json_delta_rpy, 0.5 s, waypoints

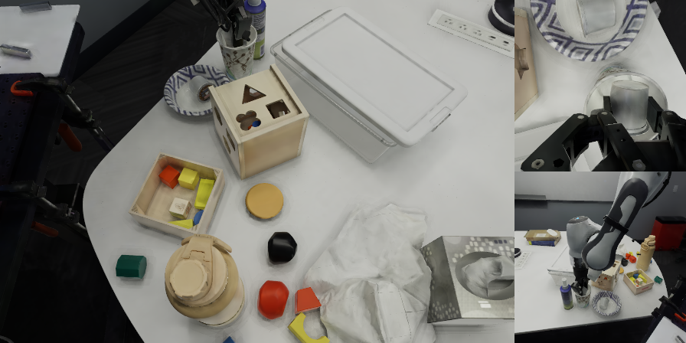R 511 269 112, -3 0 -100, -35 94 1, 41. Camera 530 -327 612, 2 46 -89, 100 -6 0

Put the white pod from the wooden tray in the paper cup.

{"arm": {"position": {"x": 5.7, "y": -0.2, "z": -2.3}, "rotation": {"roll": 0.3, "pitch": -1.3, "yaw": 0.0}, "grip": 0.64}}
